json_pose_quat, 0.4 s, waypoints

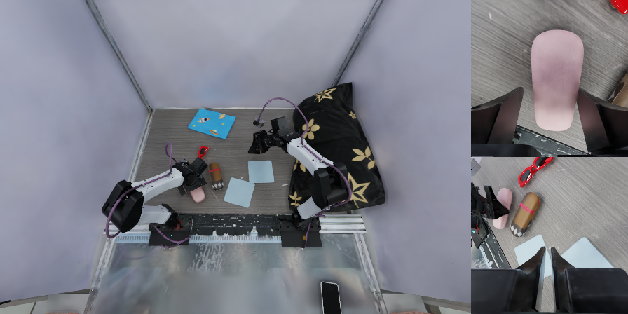R 316 -81 165, 26 78 -57, 67 -57 -47, 10. L 175 218 30, 32 23 -92, 50 -86 -4, 81. Camera -179 -15 954, 50 1 -87, 0 -100 -1
{"right": {"position": [0.316, -0.081, 0.165], "rotation": [0.372, -0.841, -0.277, -0.279], "gripper": 0.010}, "left": {"position": [0.175, 0.218, 0.030], "rotation": [0.073, -0.947, -0.252, -0.186], "gripper": 0.081}}

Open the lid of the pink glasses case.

{"right": {"position": [0.249, 0.003, 0.131], "rotation": [0.268, -0.857, -0.219, -0.381], "gripper": 0.036}, "left": {"position": [0.185, 0.214, 0.082], "rotation": [0.010, -0.970, -0.239, -0.043], "gripper": 0.082}}
